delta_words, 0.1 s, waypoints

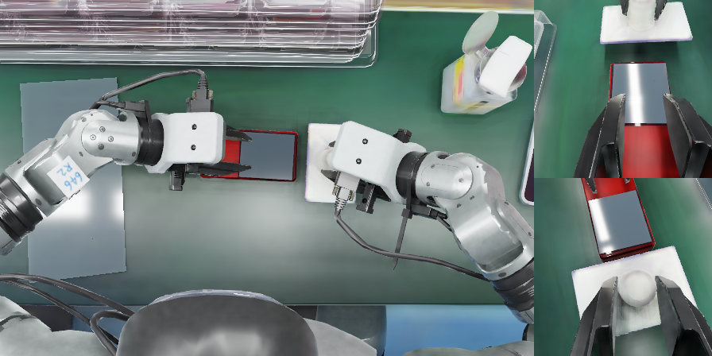R 80 798 61, -68 70 20, 31 3 95, 25. L -25 802 70, 84 54 -5, -5 0 -100, 24. Camera 855, 1 100 5, 100 -1 0

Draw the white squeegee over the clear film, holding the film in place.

R left 2 up 1 tipaway 0 close 25 L up 1 away 1 tipaway 0 close 2
